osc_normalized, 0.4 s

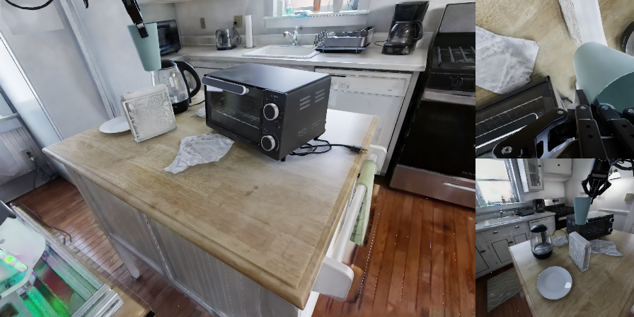R 536 56 349, 21 -1 -98, 63 76 13, 4. Camera 30 -583 391, 69 47 -55, 52 -85 -8

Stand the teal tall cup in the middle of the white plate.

[-0.057, 0.289, -0.006, -0.007, -0.003, 0.002, 1.00]
